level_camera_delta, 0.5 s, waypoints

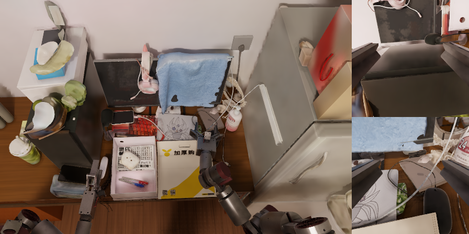R 164 1192 635, 10 41 91, 99 5 -13, 79. L -290 1062 385, 7 5 100, -8 100 -5, 82. Camera 1322, 1 87 49, 100 -1 0

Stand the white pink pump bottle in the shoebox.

R637515512516521490501 L500500500500500500501
